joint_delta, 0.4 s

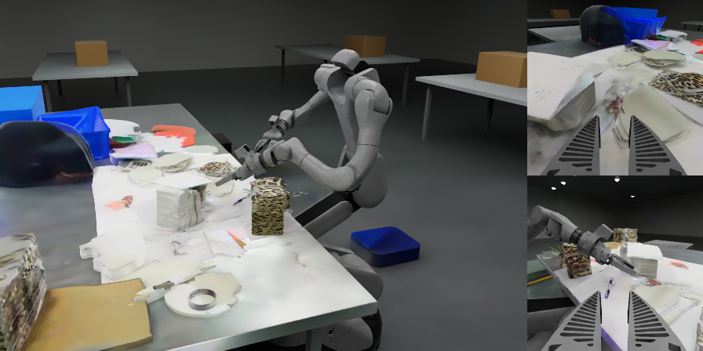R joints -155 -44 40 -102 54 36 59, 232 -355 147, 68 68 -28, 71 -71 -1, 46. L joints 53 20 56 -120 -43 51 28, 468 -219 78, 59 -62 -53, -72 -70 1, 51. Camera 965 1685 821, -32 -88 -34, -94 34 0

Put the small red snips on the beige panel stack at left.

R500500500500500500500499 L490484505519504503501501
